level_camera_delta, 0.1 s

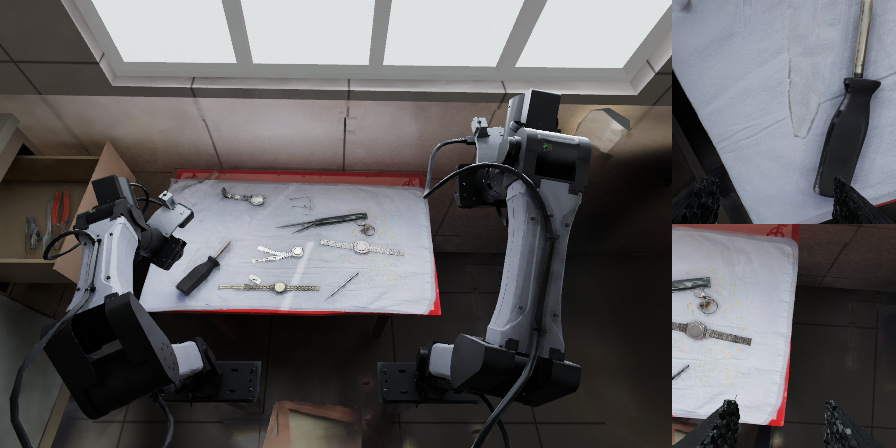R 246 541 389, -2 90 44, 100 0 3, 43. L -358 735 373, -2 95 32, 87 17 -45, 56. Camera 856, 1 86 51, 100 -1 0

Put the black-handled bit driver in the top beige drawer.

R500500500500500500501 L534544503506523494501
